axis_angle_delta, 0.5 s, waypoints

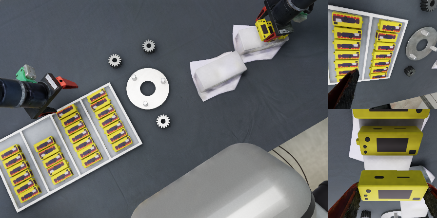R 377 -444 117, 7 26 -96, -95 30 1, 60. L 487 137 188, -9 -39 -92, 15 -92 37, 86. Camera 217 8 919, 15 -10 -98, -55 -84 0

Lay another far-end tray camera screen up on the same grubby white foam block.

right gripper: 4.7
left position: -1.9 15.0 -13.1; rotation: 0.86 -0.30 -0.42 26.1; gripper: 8.7
